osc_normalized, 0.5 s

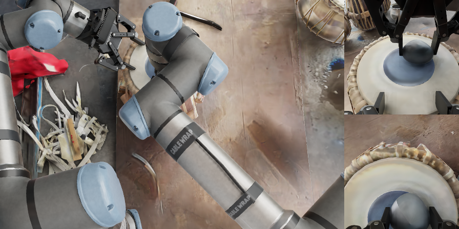R 486 124 310, 5 0 -100, -98 17 -5, 55. L 519 206 300, -10 -78 -62, -98 17 -6, 70. Camera 95 38 1368, 26 5 -97, 17 -98 0

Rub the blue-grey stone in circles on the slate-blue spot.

[-0.010, 0.009, 0.012, 0.000, 0.000, 0.000, 0.67, 0.000, 0.000, 0.000, 0.000, 0.000, 0.000, -0.60]
